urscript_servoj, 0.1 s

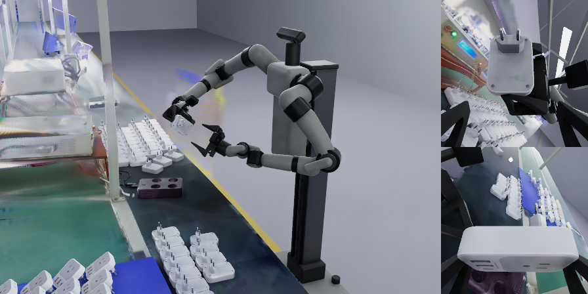R joints -39 61 -53 -96 19 -47 -34, 441 -75 245, 15 97 -20, 76 2 65, 82. L joints 24 40 -32 -136 59 -10 -19, 378 -30 213, 68 -63 37, -63 -25 73, 83. Camera 921 1695 819, -32 -88 -34, -94 35 0
servoj([-0.6868, 1.0574, -0.9237, -1.6838, 0.3321, -0.8134, -0.5987]) # right
rq_move(23) # right
servoj([0.4240, 0.6910, -0.5541, -2.3740, 1.0339, -0.1733, -0.3352]) # left
rq_move(19) # left

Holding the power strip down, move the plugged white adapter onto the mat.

servoj([-0.6857, 1.0603, -0.9219, -1.6816, 0.3325, -0.8195, -0.5930]) # right
rq_move(140) # right
servoj([0.4221, 0.6938, -0.5595, -2.3736, 1.0270, -0.1777, -0.3332]) # left
rq_move(16) # left
